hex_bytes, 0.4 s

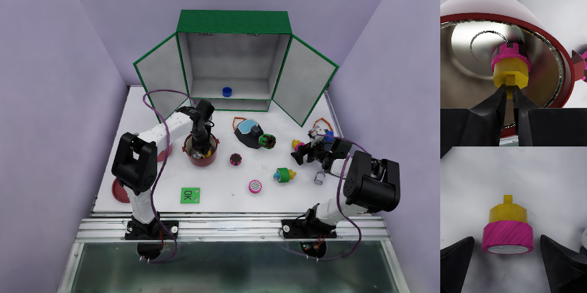R 367 828 451, -46 46 76, 86 1 51, 81. L -68 777 416, 15 98 15, 99 -14 -8, 9. Camera 850, 0 87 49, 100 0 0

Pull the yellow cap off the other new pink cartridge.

802802802800800800001800800800800800800FFF
